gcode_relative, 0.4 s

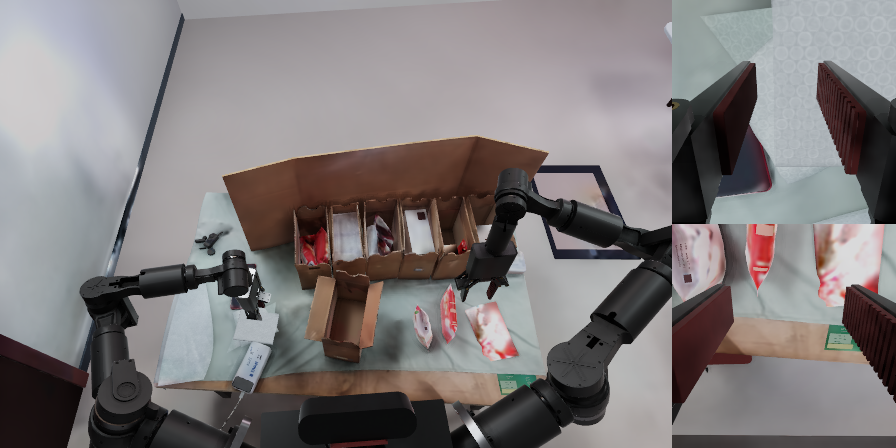R 314 -366 268, -11 -4 -99, 0 -100 4, 63. L 397 265 55, 0 0 -100, -98 19 1, 35. Camera -102 14 1300, 55 -1 -84, -6 -100 -3

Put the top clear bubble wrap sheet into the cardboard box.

T1 G91 G1 X0.0 Y0.0 Z0.0 A0.0 B0.0 C0.0 S63.9
T2 G91 G1 X-1.6 Y2.6 Z-2.2 A0.3 B0.4 C0.2 S33.0
